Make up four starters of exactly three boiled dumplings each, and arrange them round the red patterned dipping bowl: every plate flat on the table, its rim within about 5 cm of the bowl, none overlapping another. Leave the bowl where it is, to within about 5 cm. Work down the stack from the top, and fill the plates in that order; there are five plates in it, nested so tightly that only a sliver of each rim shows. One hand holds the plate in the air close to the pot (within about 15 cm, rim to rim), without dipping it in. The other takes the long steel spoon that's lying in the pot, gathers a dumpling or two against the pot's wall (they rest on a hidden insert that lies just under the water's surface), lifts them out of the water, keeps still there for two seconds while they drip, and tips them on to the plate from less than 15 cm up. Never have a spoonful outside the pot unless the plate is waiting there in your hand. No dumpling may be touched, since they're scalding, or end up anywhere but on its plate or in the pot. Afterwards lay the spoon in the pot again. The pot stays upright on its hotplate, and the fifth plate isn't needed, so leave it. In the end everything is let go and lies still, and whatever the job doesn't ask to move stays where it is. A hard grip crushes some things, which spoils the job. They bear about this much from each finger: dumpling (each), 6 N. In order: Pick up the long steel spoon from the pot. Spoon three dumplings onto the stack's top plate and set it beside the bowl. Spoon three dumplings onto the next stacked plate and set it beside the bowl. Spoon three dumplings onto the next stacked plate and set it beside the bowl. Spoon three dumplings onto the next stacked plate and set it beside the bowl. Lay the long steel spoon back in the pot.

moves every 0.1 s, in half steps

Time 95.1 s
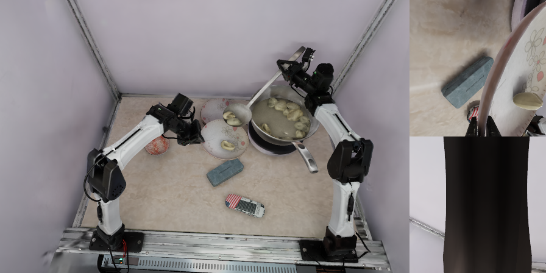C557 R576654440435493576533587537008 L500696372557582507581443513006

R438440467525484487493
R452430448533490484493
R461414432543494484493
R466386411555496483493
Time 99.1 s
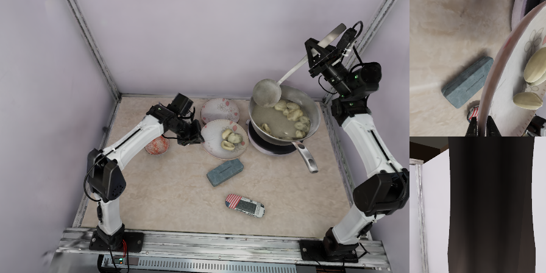C557 R582607406440463571574507567008 L500696372557582507581443513006

R577502573484542493493
R573504569486540493493
R565506561486536493493
R556506551488532493493
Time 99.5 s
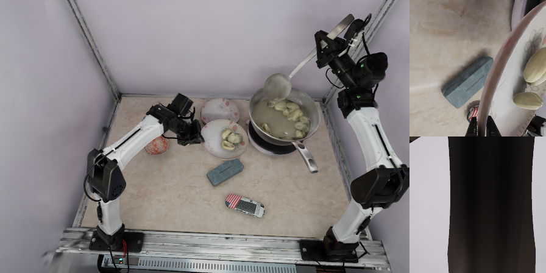C557 R592607415450469581583509555008 L500696372557582507581443513006

R548504542488526493493
R542502532492524492493
R533498523494520492493
R529498519496518492493
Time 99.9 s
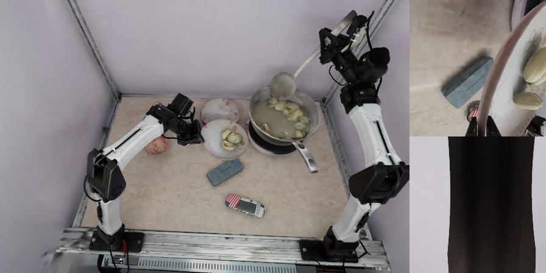C557 R597608420456473586587510548008 L500696372557582507581443513006

R525496517496516492493
R525492515498516494493
R527494515498516494493
R525494513498516494493
